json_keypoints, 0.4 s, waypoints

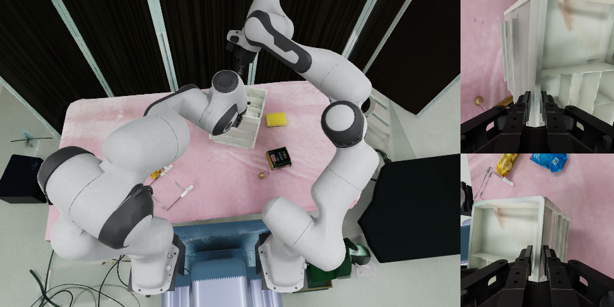R 596 -69 310, -34 33 -88, 91 -13 -40, 14. L 449 -89 300, 34 -17 -93, 91 -21 37, 14. Camera -161 -29 1145, 47 -2 -88, -2 -100 1
{"right": {"points": [637.2, -108.6, 416.0, 580.8, -67.3, 317.1, 611.3, -71.7, 303.6]}, "left": {"points": [408.5, -68.0, 410.9, 464.1, -92.2, 306.0, 433.4, -84.9, 293.5]}}

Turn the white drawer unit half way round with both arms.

{"right": {"points": [645.1, -93.0, 423.4, 589.3, -62.8, 321.1, 607.6, -62.3, 313.1]}, "left": {"points": [411.7, -89.6, 412.4, 465.1, -101.9, 305.2, 446.6, -101.0, 297.7]}}
